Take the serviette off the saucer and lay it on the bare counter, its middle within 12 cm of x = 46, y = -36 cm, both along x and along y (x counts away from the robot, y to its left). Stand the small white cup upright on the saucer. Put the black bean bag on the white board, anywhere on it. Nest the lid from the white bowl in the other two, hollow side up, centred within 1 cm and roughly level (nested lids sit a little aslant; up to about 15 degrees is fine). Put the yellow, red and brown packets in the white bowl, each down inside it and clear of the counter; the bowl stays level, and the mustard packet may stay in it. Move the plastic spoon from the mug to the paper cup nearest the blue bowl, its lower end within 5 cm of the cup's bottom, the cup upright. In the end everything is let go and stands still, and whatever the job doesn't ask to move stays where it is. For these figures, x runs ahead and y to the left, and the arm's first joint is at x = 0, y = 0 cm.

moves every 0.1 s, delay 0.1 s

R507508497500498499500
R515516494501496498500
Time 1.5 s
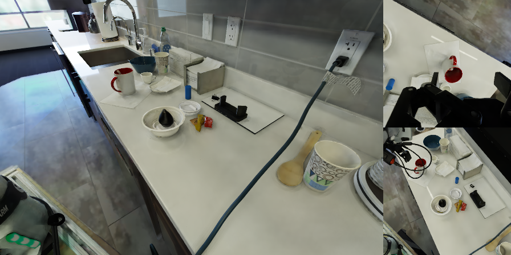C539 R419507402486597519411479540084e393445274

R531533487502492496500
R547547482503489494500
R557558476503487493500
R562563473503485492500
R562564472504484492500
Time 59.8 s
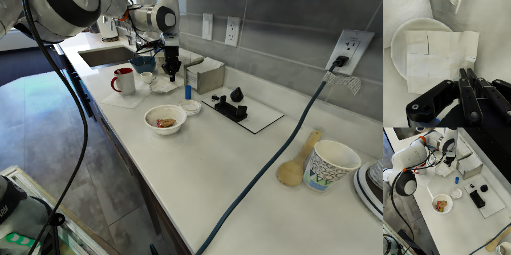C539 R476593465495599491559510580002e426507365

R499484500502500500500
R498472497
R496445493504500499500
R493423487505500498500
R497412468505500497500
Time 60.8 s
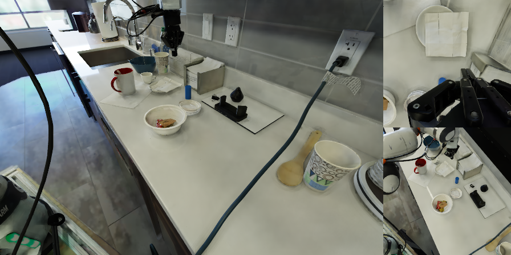C539 R484558453500600499562500579001e419477352

R527506391500496501500
R524505394500495501500
R524503397501495501500
R524501399502495500500
R525500401503495500500
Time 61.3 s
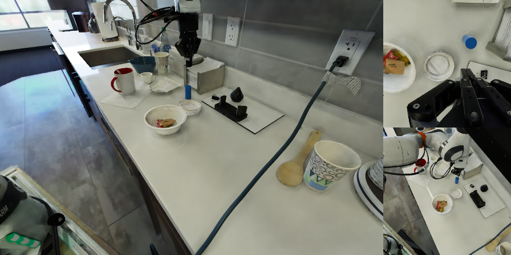C539 R500558417500600497563503578001e420460335

R525500402503494500500
R525503405503494500500
R525506407503494500500
R525514409502485499500
R525521411502476499500
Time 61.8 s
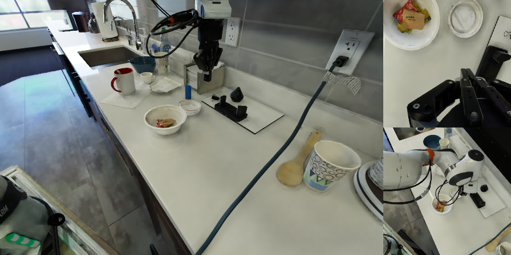C539 R515559382499600497562503578001e422452320

R524528417502469499500
R523533422502465499500
R517530438502469499500
R511526454502474499500
R504518475502482499500
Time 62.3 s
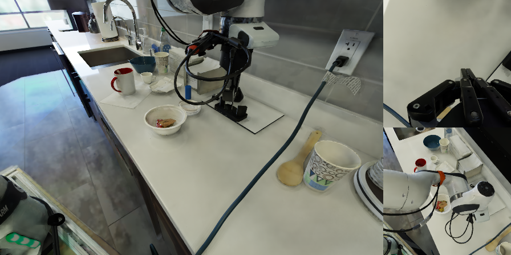C539 R527568351499600497535503593001e426451313

R500512491502488499500
R497508499502492499500
R496506502502494498500
R497506501502495498500
R496506501502495498500
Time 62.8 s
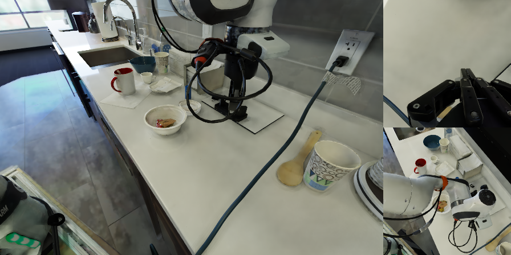C539 R529570347499600498526503596001e428451313

R495505501501496499500
R495503501
R497500501
R498498500
R499496500
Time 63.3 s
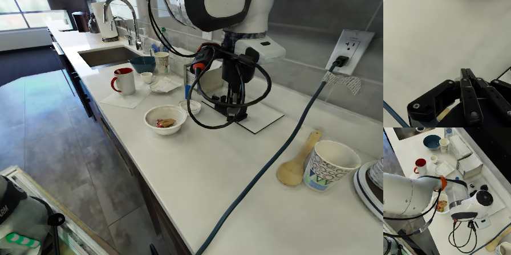C539 R528572347500600498523502597001e427451313

R499496500
R499497499
R499498499
hold
hold
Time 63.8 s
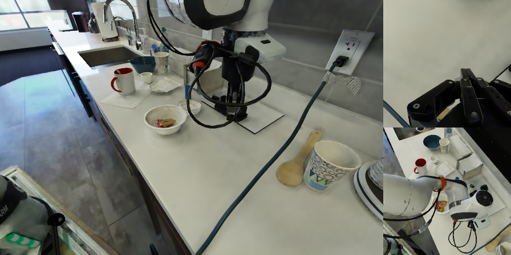C539 R528571347500600499523501597001e427451312

hold
hold
R494500506500506503524
R489500513500512506524
R477499528500525512522
R469497542500535517513
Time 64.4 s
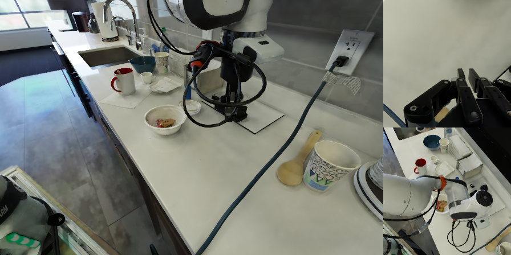C539 R526572348497600500528501596015e427451312

R466496553500542520505
R466497558499545521500
R466500559498547522500
R466502558497548523500
R466503558496548524500
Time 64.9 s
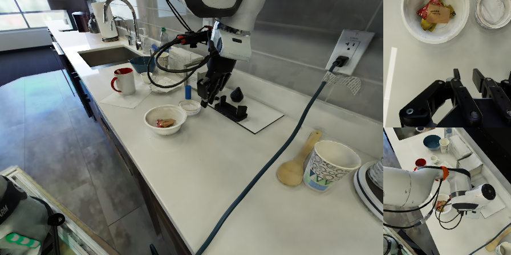C539 R510570367475596512570509570024e427452316

R466502558496548524500
R466502558497548524500
R465502559497548524500
R464505558498548525500
R462509556498548525500
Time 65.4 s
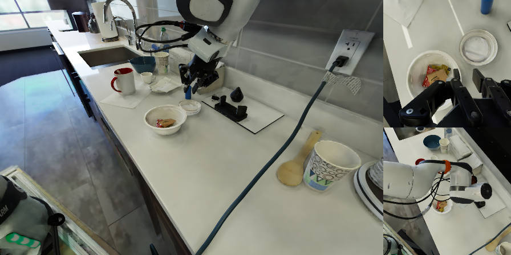C539 R496569388461586533592534521024e427454320

R465514553498548525500
R467518551497548524500
R469522550497549524500
R471524548497549523500
R472527547497549523500
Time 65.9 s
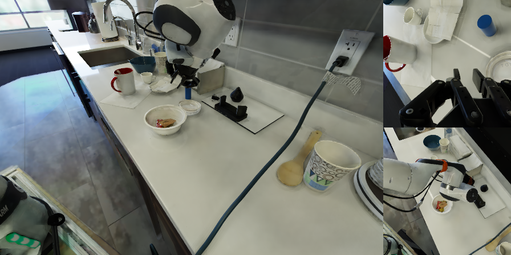C539 R483572409463573558574561471024e424454323

R473529545498548524500
R475531543498547523500
R478533541497545523500
R483530533497537519500
R488526527497530515500
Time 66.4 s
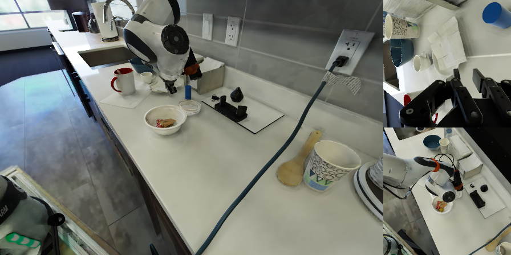C539 R472580427482563575528577442024e419455328

R497518517497519510500
R503512510498512506500
R508508507498507503500
R509506506498505502500
R508506506498504501500
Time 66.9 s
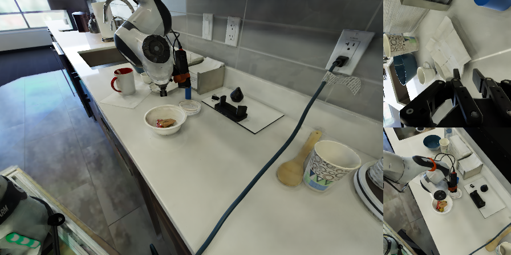C539 R468584431489563577509578438024e417457332

R507507506498504501500
R506507505498503500500
R504507504
R501505503
R500502502
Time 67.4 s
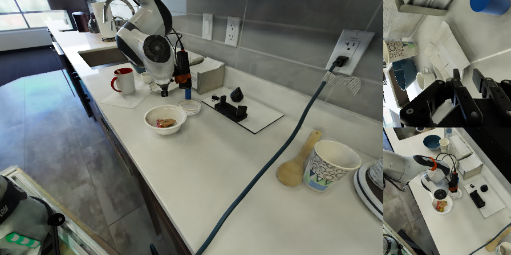C539 R470585432491564577506577437024e417458333

hold
R501498499
R501497498
R500498498
R499498499
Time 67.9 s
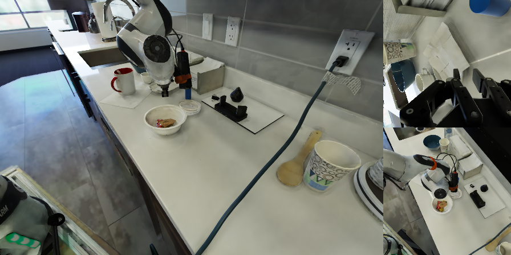C539 R471586433492564576506577436024e417459334

R498498499
R498498499
R498498499
R498498499
R497506503
R497514506
R497522510
R497529513
R498528518
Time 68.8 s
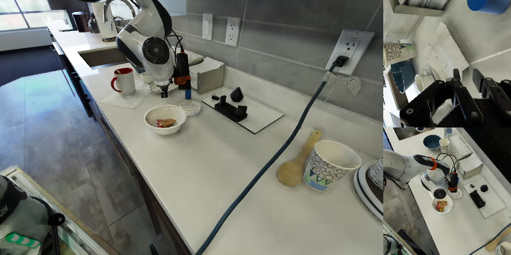C539 R470588433492564576505577436024e417460336

R499524522
R500517522
R500512521
R501508515
R501507510
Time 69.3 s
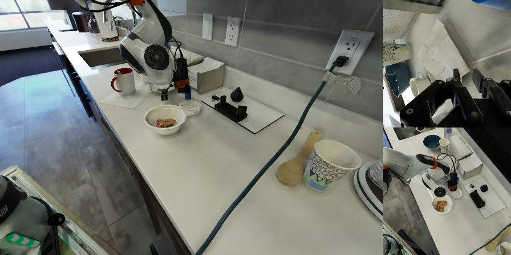C539 R469593439492565576505576436024e417464341

R502504506
R501501505
R501499504501499500488
R501497504501499500488
R500495503501499500479
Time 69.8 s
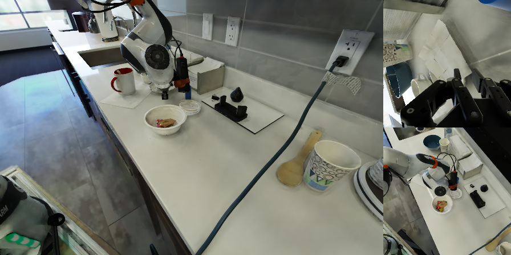C539 R469593440492564576506577436017e417465342

R500494502501499500487
R500493501501499500489
R500493500500499501493
R500493500500499501493
R499494499500499501493
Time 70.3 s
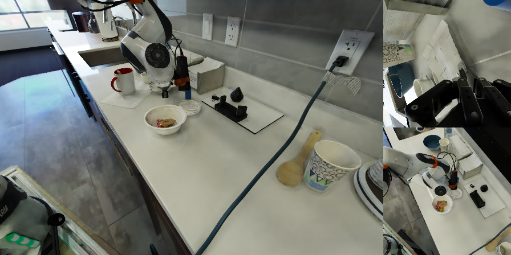C539 R470591441492564577506577437007e417464341

R500486496
R500477494
R500463490
R500453486
R498453484
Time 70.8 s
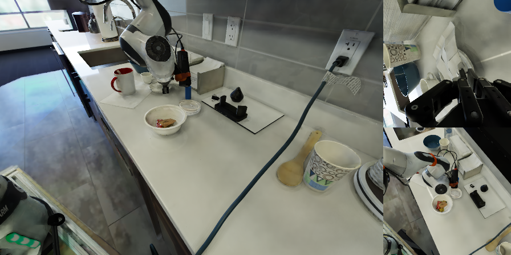C539 R471585442492563577506577437007e417462338

R496457483
R494473484
R493487487
R493497489
R495502491
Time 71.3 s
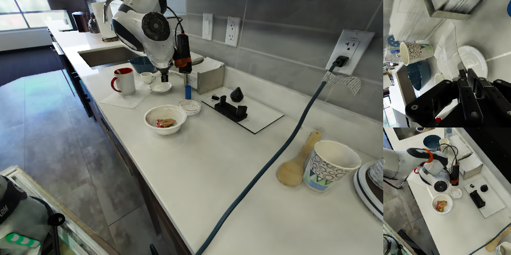C539 R471572439492562578506578438007e415455330

R496503492
R497502493
R498500495
R498499496
R499498498
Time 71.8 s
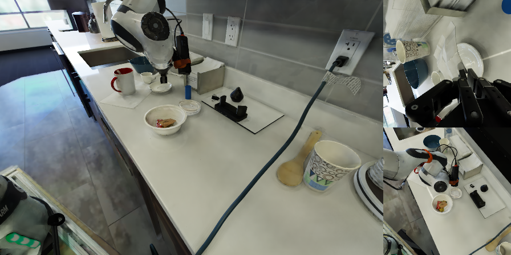C539 R470573438491564577506577437007e415455329

R499498499
hold
hold
hold
hold
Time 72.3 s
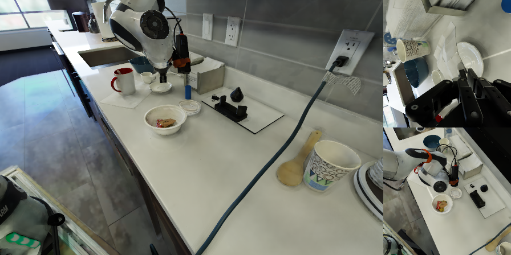C539 R470572437491564577506577437007e415454328

hold
R506498489500503500494
R511494478500505500494
R520487455500510500494
R527480437501513500494
R532477423502517500494
R533476416503518501494
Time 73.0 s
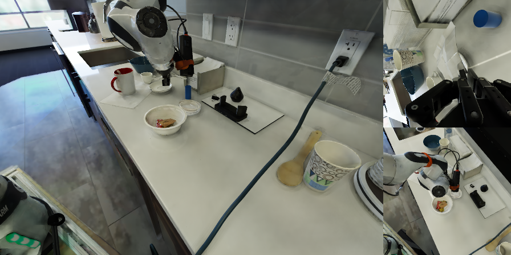C539 R477571425500566575500575434006e415451321

R534480413504520500494
R535485413504522499494
R536491414504523498494
R537495416504523498494
R539497417503523498494
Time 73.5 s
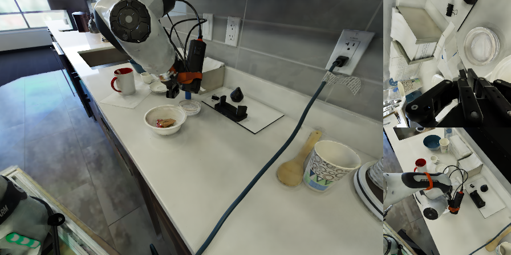C539 R491568392520566572480575437006e415445302

R541498418503523497494
R540499422502523497494
R539500426502522497494
R535508436502519496494
R532515444501517496494
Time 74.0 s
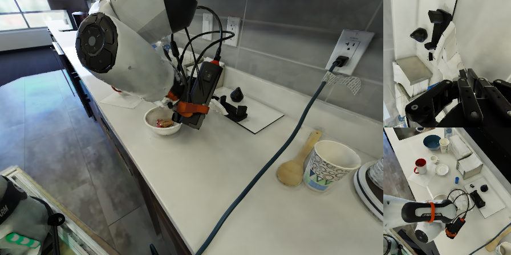C539 R505571361541566563462575447006e415444292

R527527457501511496494
R525536467501505496494
R522544476500502496494
R521548481499501496494
R519544487498500496494
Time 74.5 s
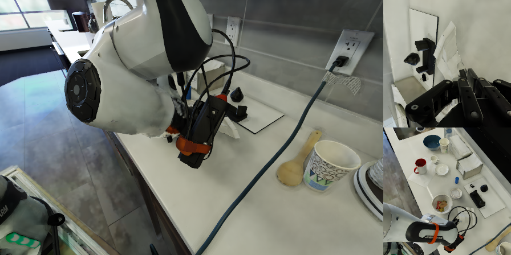C539 R510580346548564560455576453006e419445295

R519539489498500496494
R520529492498500495494
R521520493499500495494
R522511495499501494494
R521505496500501494494
